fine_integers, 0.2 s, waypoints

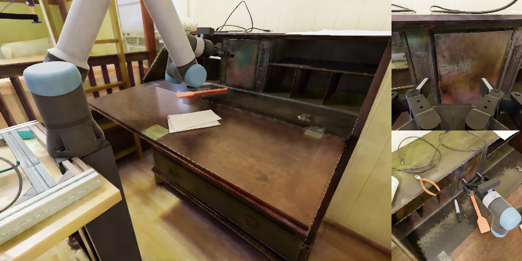R 678 -42 154, 94 -22 -27, -23 -97 0, 74. Camera -102 -600 272, 63 61 -48, 69 -72 -1
67755,-4248,15421,23783,-2708,18113,7416

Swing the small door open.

69954,-4661,15904,23774,-2709,18125,7000
